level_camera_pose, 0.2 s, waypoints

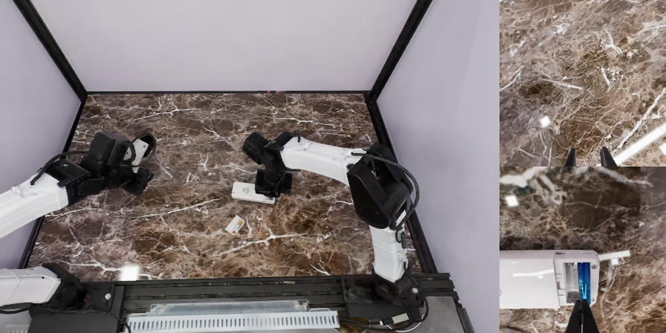R 84 801 393, 0 100 0, 99 0 -14, 0. L -268 702 401, 27 81 51, 88 0 -47, 21. Camera 838, 2 85 53, 100 -2 0
R521700348500600500599500486000 L433676350527581551588500453021

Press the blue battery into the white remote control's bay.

R521701348501600500599499486000 L433676350527582551588500453020
